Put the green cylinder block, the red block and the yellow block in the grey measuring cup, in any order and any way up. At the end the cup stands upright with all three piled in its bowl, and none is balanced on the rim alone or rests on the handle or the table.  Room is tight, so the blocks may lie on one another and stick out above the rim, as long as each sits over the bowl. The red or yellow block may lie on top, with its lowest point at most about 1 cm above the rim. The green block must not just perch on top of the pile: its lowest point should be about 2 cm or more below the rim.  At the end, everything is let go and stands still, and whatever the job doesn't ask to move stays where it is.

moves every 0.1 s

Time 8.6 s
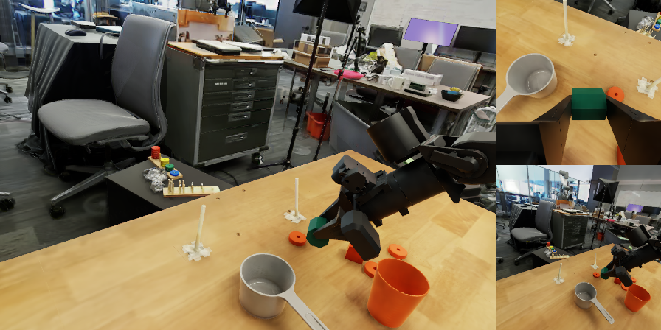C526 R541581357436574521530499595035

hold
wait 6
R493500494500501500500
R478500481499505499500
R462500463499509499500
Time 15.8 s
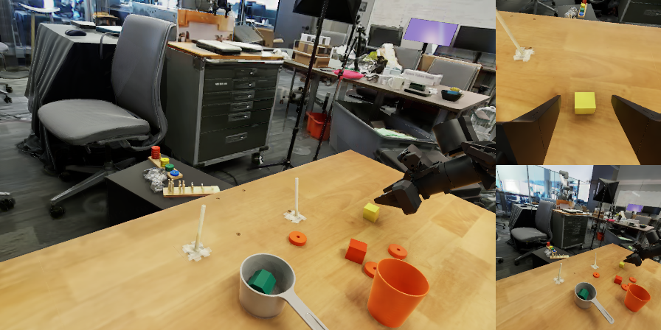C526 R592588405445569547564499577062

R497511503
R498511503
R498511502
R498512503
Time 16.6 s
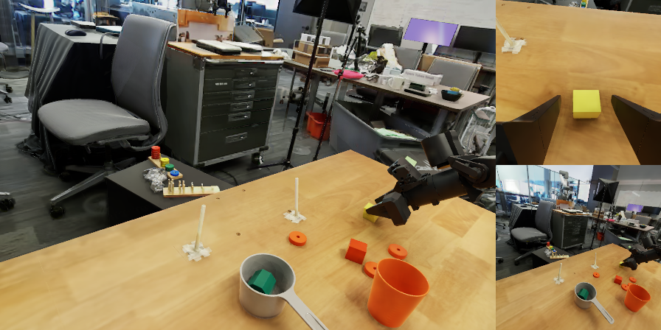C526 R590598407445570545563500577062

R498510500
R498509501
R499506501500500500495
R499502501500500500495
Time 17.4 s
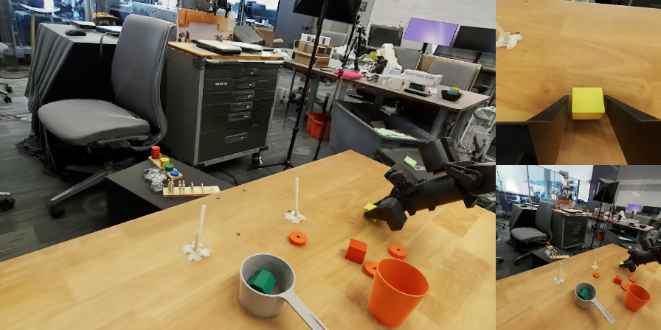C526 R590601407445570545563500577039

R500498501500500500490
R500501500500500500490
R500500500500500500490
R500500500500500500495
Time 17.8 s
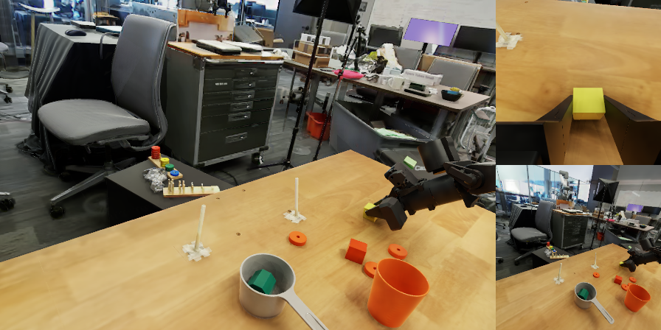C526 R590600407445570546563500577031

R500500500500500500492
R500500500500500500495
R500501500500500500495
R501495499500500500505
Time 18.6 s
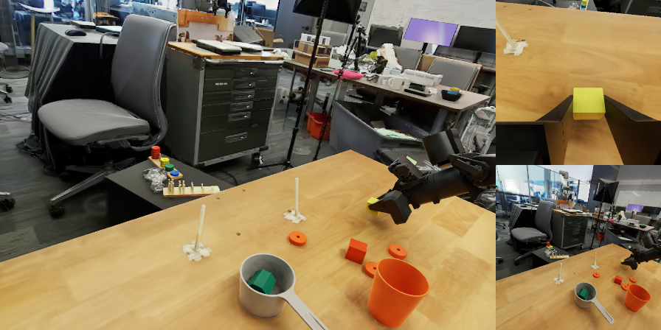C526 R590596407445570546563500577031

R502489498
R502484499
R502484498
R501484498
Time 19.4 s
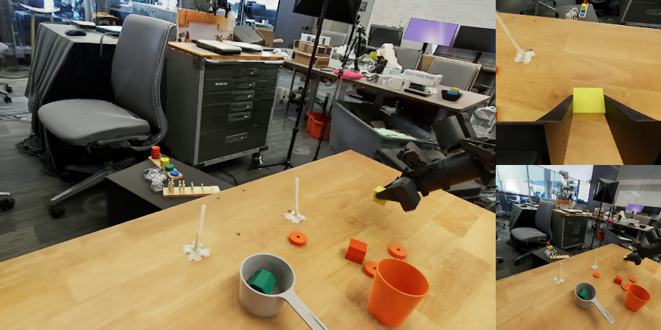C526 R591587406445570546563500577031

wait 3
R490499495
R463498481499497500500
R430496461499495499500
R403493438500493499500
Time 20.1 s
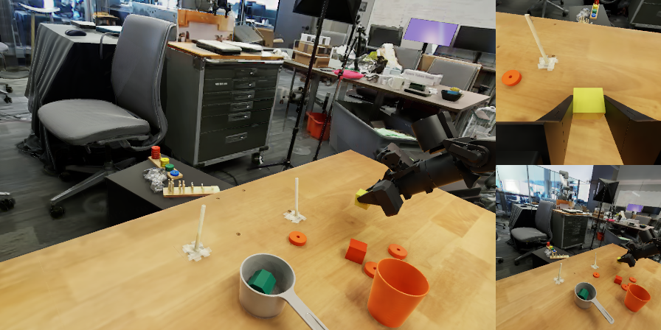C526 R572587395443571542559500581031

R391492417500492500500
R392491403500491501500
R402490396500492501500
R421490400500493501500
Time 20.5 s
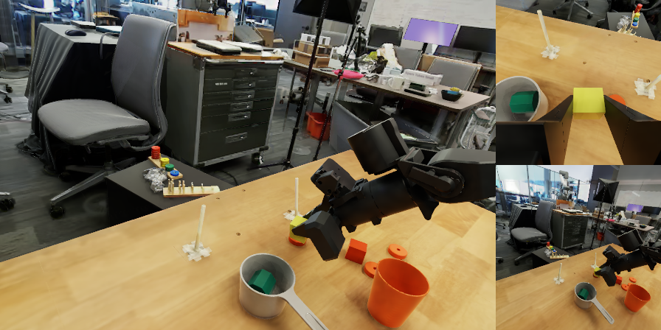C526 R531584356438570535549499587031

R443492416500494501500
R469494450500497501500
R489497482
R498497500
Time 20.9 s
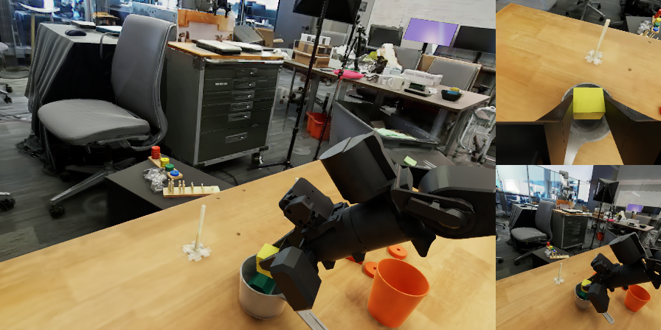C526 R519582338436570532545500589031

R501500503
hold
hold
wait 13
R497502502
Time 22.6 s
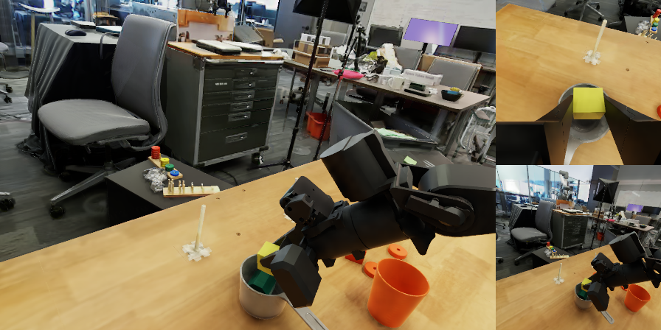C526 R519582339436570533545500589031

R495506504
R493506505
R492509504
R493510503
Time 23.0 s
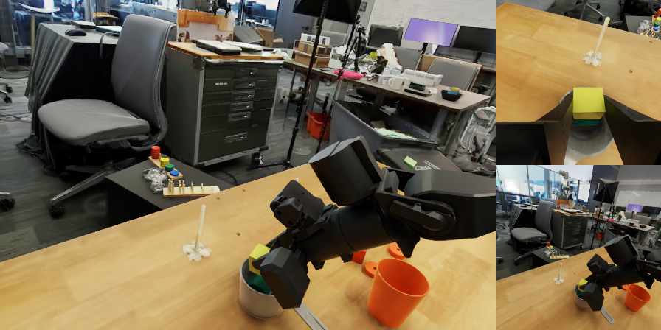C526 R516584340436570533545500589031

R495511504
R497511503
R497509502
R499505500500500501514
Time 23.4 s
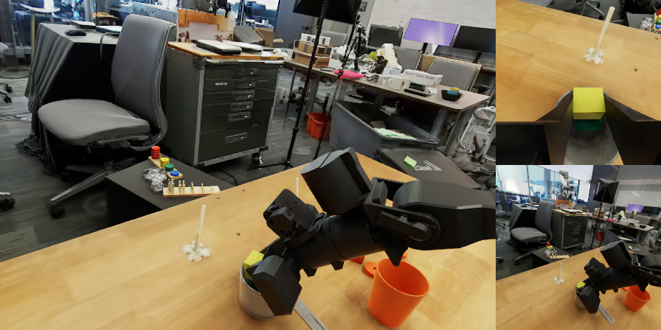C526 R515589341436570533545500589033

R500501500500500501509
R501500501500500500505
R500500501500501500495
hold
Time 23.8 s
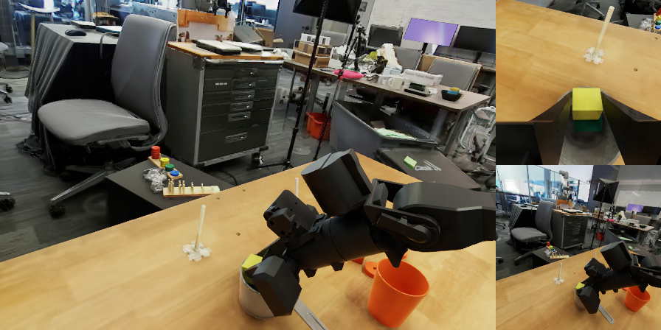C526 R515589341436570533545500589039

hold
hold
hold
R500493499
R501488499
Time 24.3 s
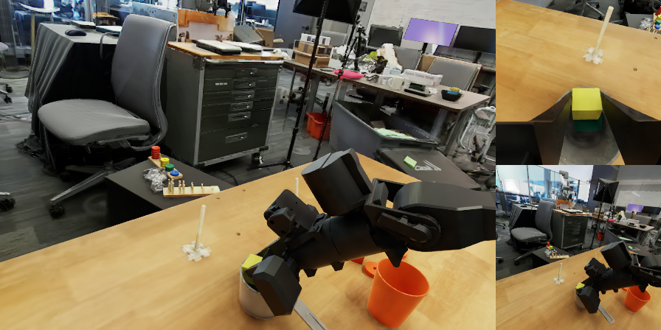C526 R515588341436570533546500589039

R501485499
R501483499
R501489500501500501500
R502488498
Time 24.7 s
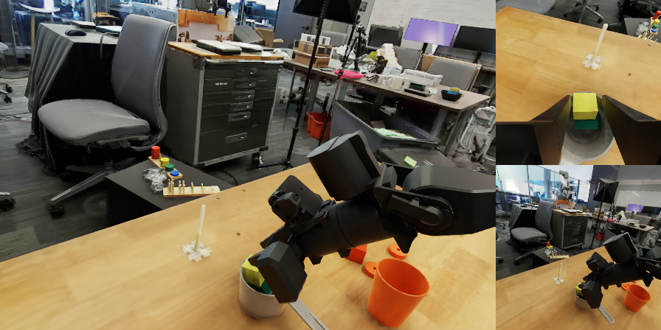C526 R515583341436569533546500589039

R504487498
R505485498499500499500
R505485498
R504490498
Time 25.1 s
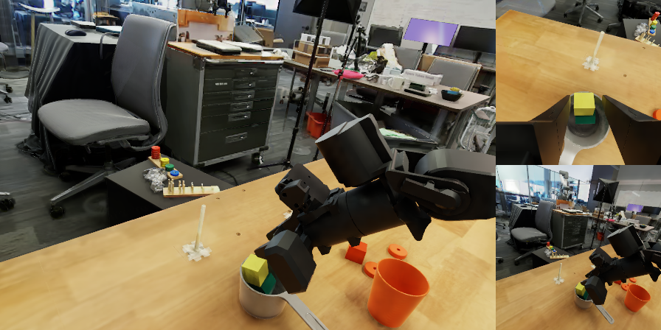C526 R517577340436570533546500589039

R503491498500500500524
R504492498500500500524
R503494499500500500512
R501497499
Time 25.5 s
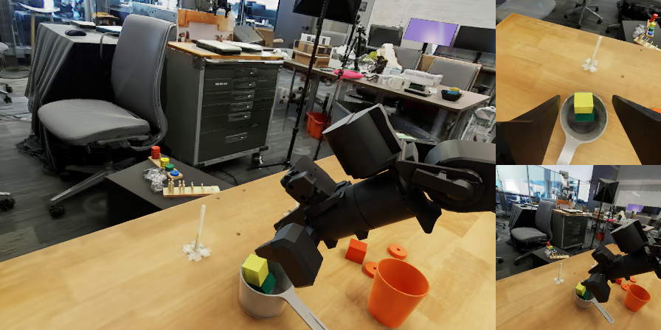C526 R518575339436570533546500589062

hold
hold
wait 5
R502502501500501500500
R506503506498505499500
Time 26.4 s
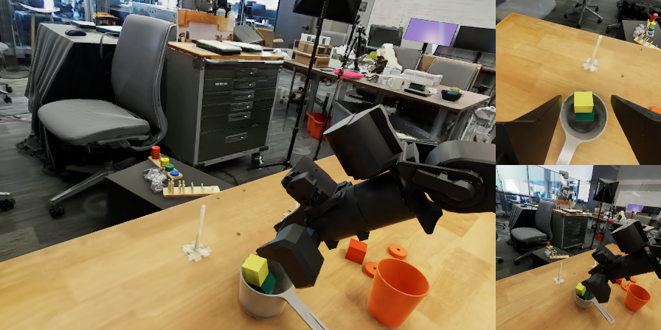C526 R518575340437570533547500589060

R511507511495510498500
R518509517492516498500
R524513520490521498500
R529514523489525498500
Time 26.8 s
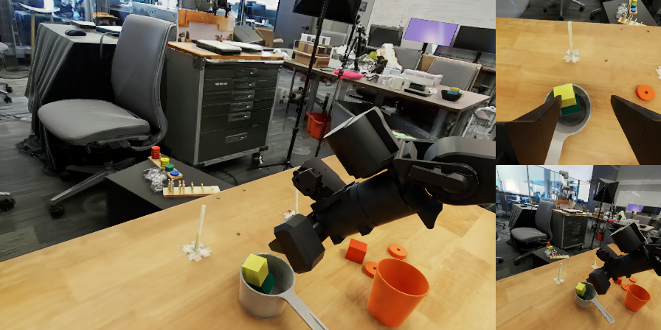C526 R526579346448576539566507574060

R533514524489527498500
R537514525490529498500
R540513525491531498500
R542513524492533499500
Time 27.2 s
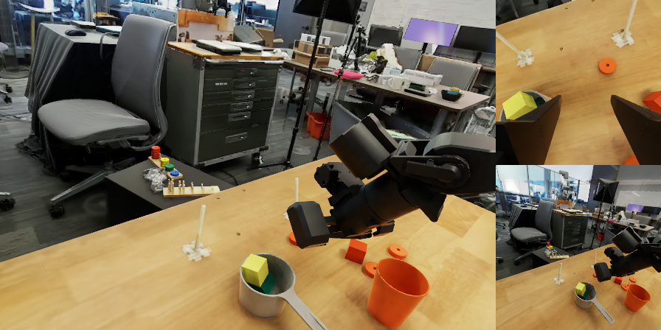C526 R542584356468583547591513540060

R543511523494533499500
R542510520495531499500
R539508517496529499500
R536506515498526499500
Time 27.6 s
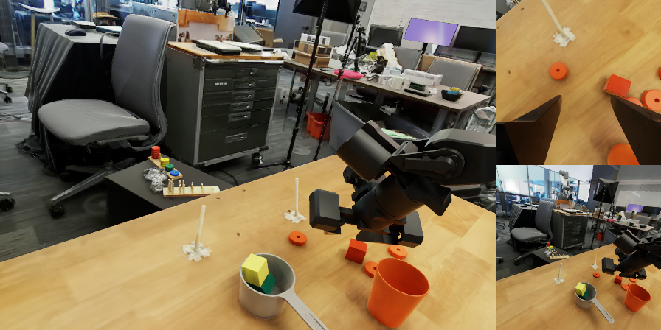C526 R558588364491586550599512498060

R531504512500523500500
R527503510500519500500
R519503506500514500500
R512500503500508499500
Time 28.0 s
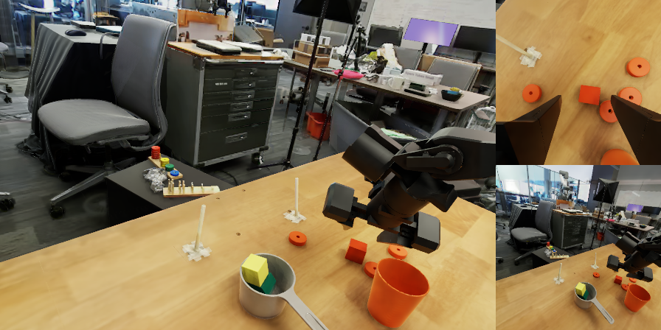C526 R568589367504586551596512474060

R504500501
hold
hold
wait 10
R499505501
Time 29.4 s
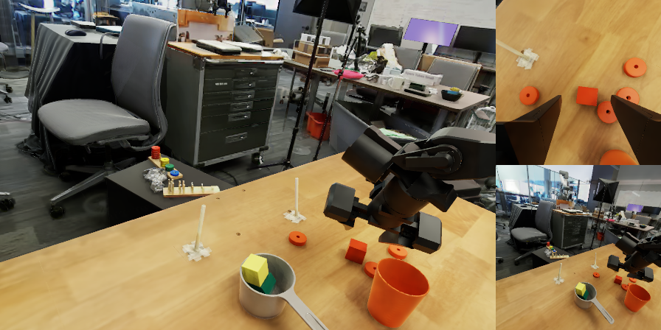C526 R568589367505586551596511473060

R501512503
R502511502
R502511502
R501513502
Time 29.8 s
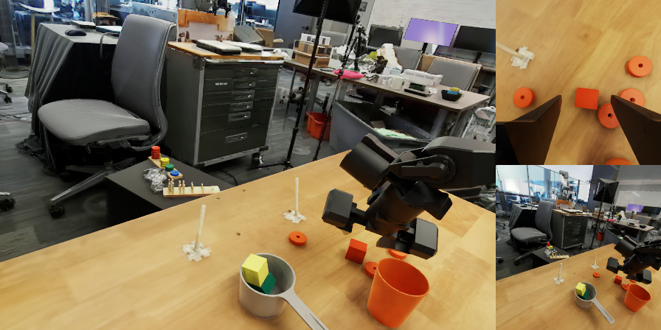C526 R569593368505585552595511472060

R501512502
R501512502
R500512502
R501510502
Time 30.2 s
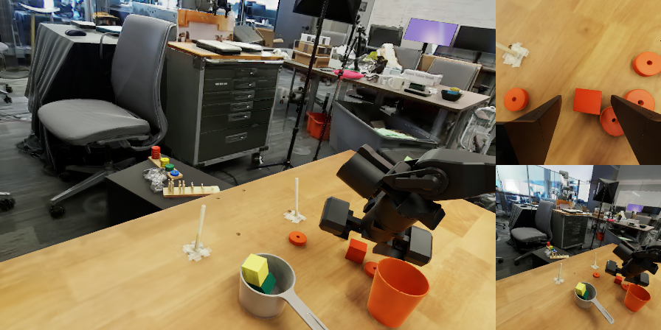C526 R569597369505586552596511473060

R501510501
R500509501
R500506501499500500495
R500503500499500499495
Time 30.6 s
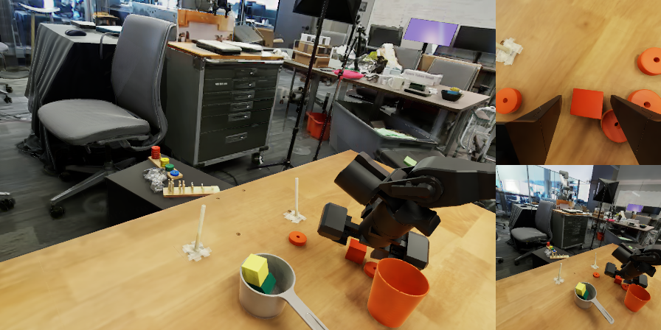C526 R569600369505586551596511472060

R500500499500500500490
R500500500500500500490
R500502500499499500490
R500499500500500500490
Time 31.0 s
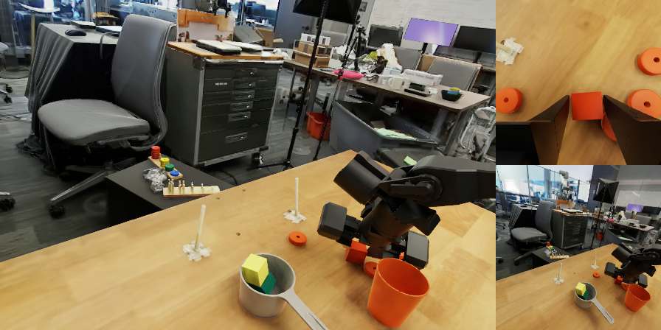C526 R569600369505586551596510473038

R500500500500500500490
R500500501500500500490
R500500500500500500490
R500500499500500500495
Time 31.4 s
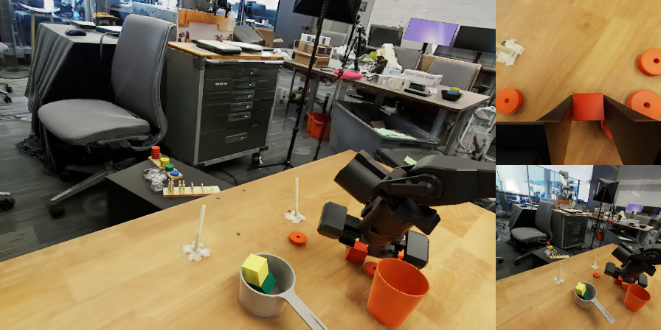C526 R569600370505586551596511473030

R500501499500500500491
R501501500500500500495
R500501500500500500495
R501495499500500500495
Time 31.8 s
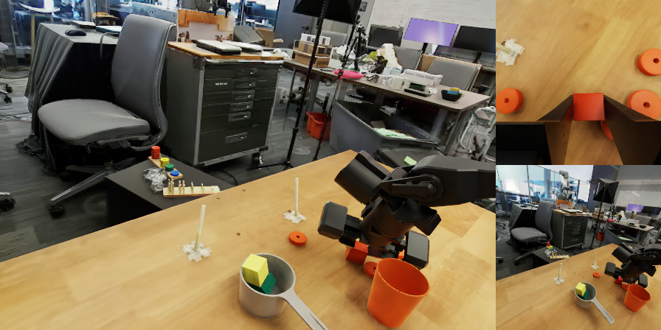C526 R569600369505586551596511473030

R500489497500500500505
R500485498
R499483499501500502500
R499483498
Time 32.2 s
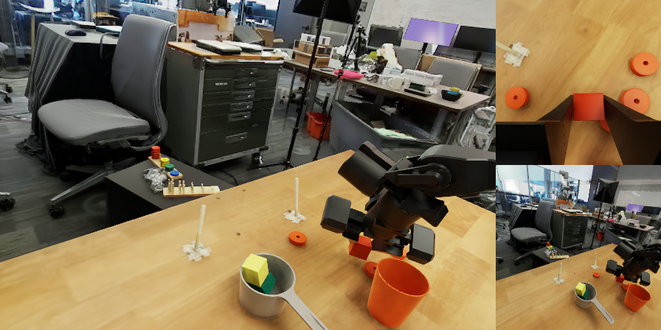C526 R569595368505586551596511473030

R499484498
R500483498
R500483498501500501500
R499484497
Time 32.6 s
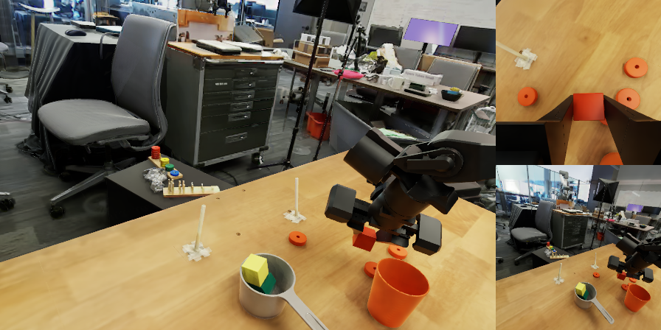C526 R569589368504586551596512473030

R500486498
R500486499501500501500
R500485499
R500483498
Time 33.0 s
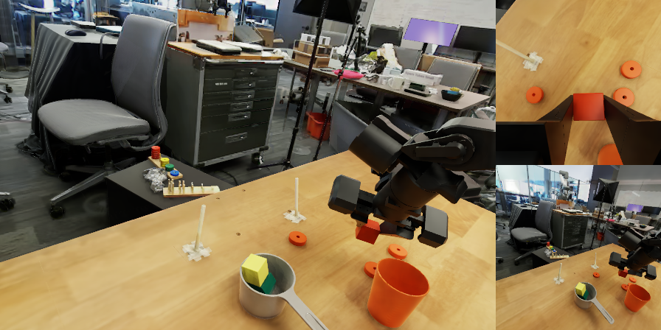C526 R569584367503585552595513473030

R499483497
R499484499502500501500
R499492499
R500496501
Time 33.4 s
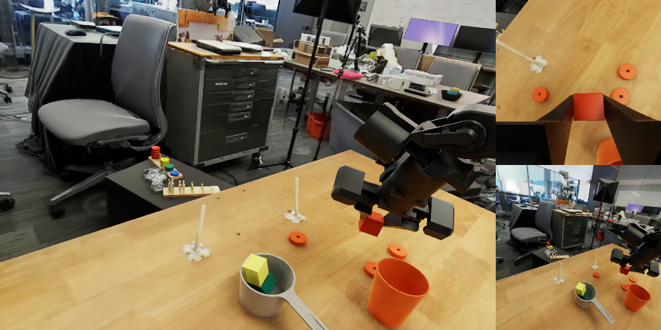C526 R569579366503585553595514473030

hold
hold
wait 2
R498500499500499500500
R495500498499496500500
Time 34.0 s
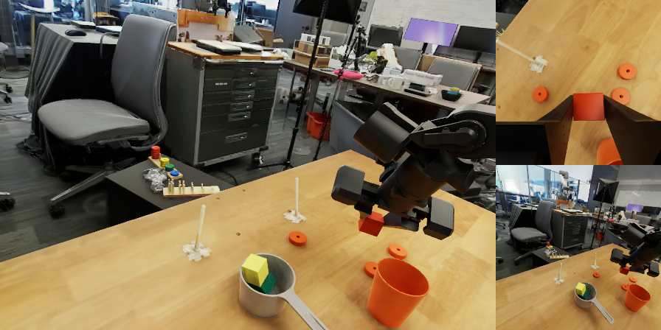C526 R569579366503585553595514473030

R488502494498490500500
R481503491498484500500
R476503488498479499500
R473503486498476499500
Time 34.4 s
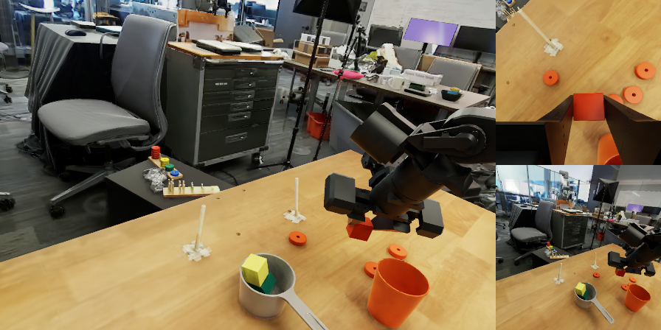C526 R561581362491587549599512496030

R470502483498472499500
R467502481499470500500
R465501478501468500500
R465501476503466500500
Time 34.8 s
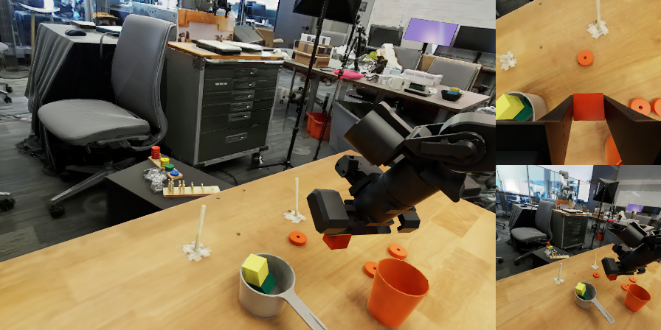C526 R547581355472587541592512538030

R466500475504466501500
R467497474504467502500
R469496474505468503500
R472495475506469503500
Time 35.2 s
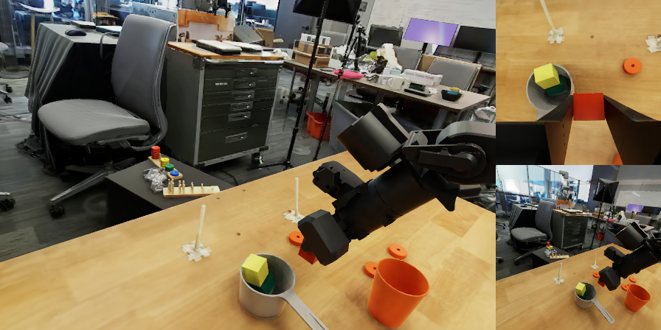C526 R535580345453584528565511575030

R476495476507472504500
R480495480507477504500
R483496483506481503500
R487496487504486502500
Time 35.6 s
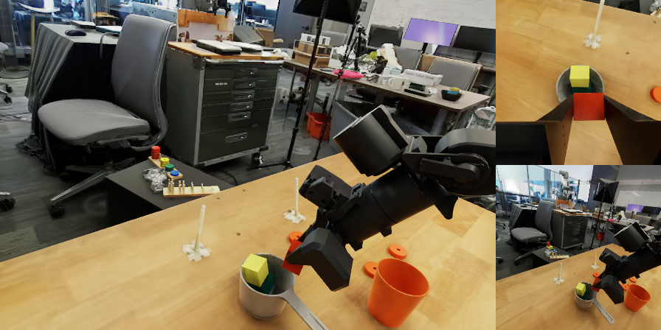C526 R528579338443580520541507591030

R493498493503492502500
R497499497501497501500
hold
hold
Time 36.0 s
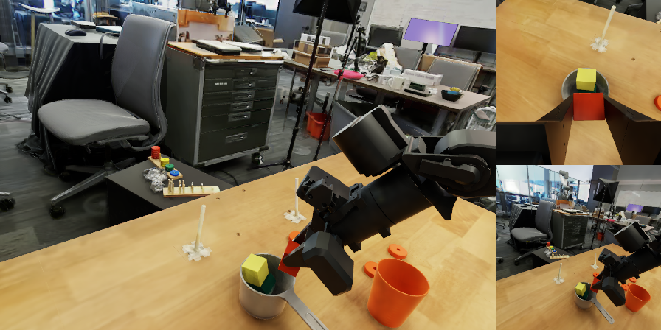C526 R526578336440578517535506594030

hold
hold
R498503500501502499500
R496506500501504499500
R494510500502505499500
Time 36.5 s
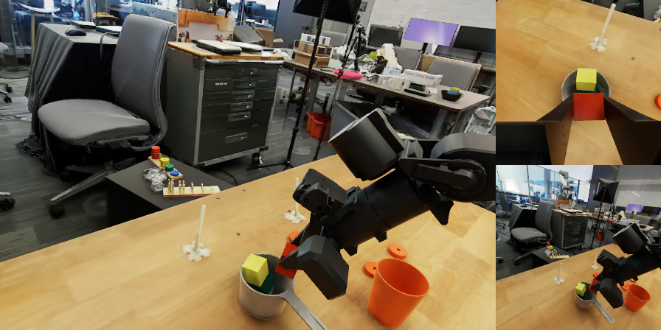C526 R525580336442579520537504593030

R495513502502506498500
R496514502502506498500
R497514501501505499500
R498511500
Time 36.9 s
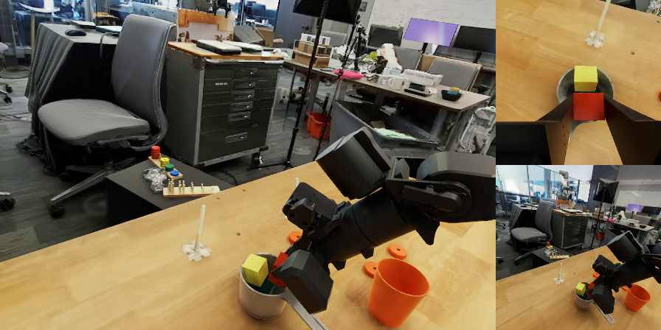C526 R523585336445579526544501590030

R499512501500502499500
R498514501501502499500
R498508500501501500514
R500504499500501500509
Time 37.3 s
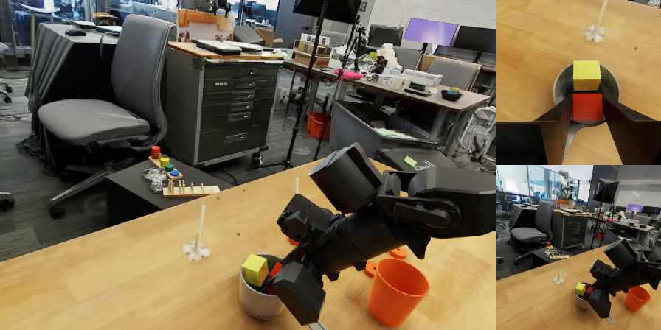C526 R523589337446580527545500589039

R500500500
R500499500500500500495
hold
hold
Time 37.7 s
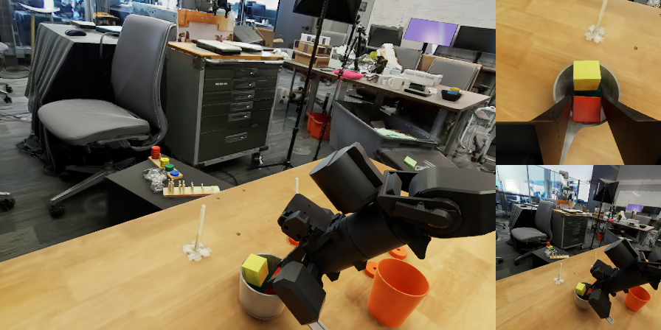C526 R523589336446579527546500589038

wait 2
R501493499
R501487499
R502486499
R502485500
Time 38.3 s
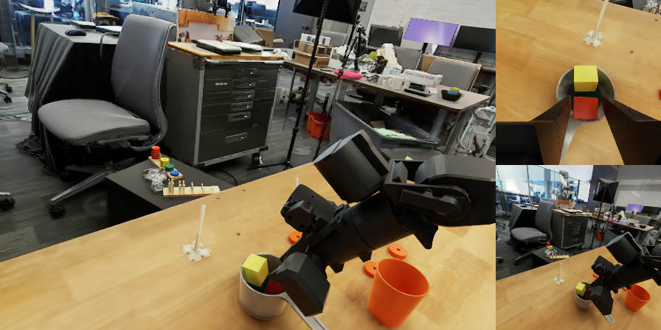C526 R523585336446579527546500589038

R503487500
R504488498
R506488498
R506487497
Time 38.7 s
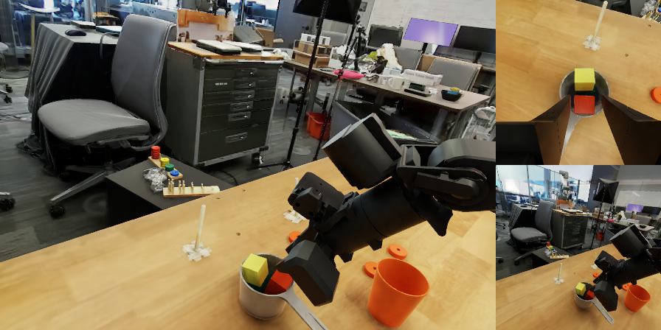C526 R525579336446579527546500589038

R506487497
R506488497
R507491497499500500540
R507492497500500500540
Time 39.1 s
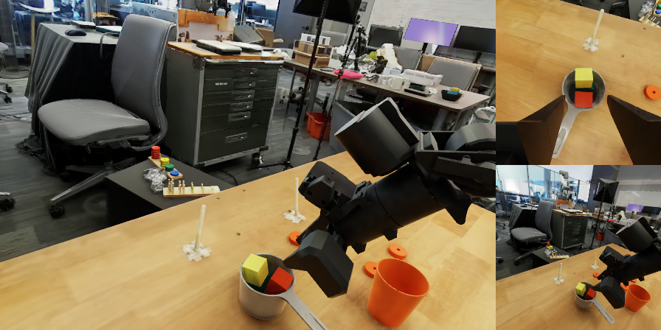C526 R527575334446579527546501589062

R504494497500500500535
R502499499500500499513
hold
hold
